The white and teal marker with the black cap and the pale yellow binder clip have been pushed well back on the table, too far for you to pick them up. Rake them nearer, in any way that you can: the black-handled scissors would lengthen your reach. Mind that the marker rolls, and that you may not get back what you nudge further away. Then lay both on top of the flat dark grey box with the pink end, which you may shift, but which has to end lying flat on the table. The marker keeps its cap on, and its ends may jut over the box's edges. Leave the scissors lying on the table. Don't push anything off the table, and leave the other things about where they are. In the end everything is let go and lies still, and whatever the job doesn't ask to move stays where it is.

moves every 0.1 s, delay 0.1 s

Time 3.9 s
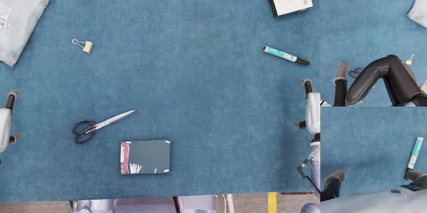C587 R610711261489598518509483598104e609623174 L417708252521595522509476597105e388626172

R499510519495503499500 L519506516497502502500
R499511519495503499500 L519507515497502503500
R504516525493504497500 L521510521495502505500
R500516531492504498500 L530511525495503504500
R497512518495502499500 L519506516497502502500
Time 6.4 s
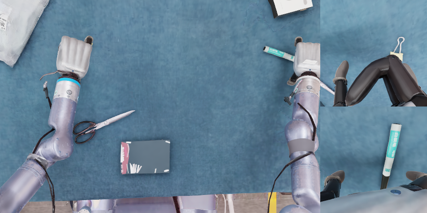C587 R612725288499600497521503598104e577643195 L453726289499600498523502597105e432635202

L503502501
L502500500
hold
hold
L499502498
L497504497
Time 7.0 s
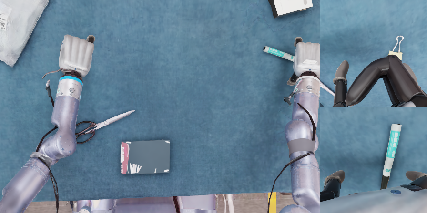C587 R612725288499600497521503598104e577643195 L454726289499600497523503597105e433636202

L496505496
L495506496
L496506495
L496505496500499499500
L497506498
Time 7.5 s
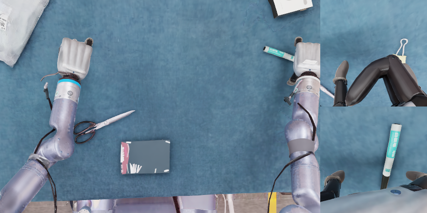C587 R612725288499600497521503598104e577643195 L452728288498600497523503597105e432637201

L496507499
L497505498
L498504500
L499504502500499500500
L499505502
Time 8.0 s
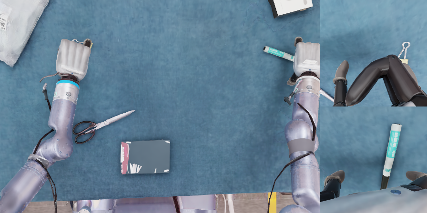C587 R612725288499600497521503598104e577643195 L450731288499600497522503598105e432639200

L501505502
L501505502
L501505501
L501505500
L501505500
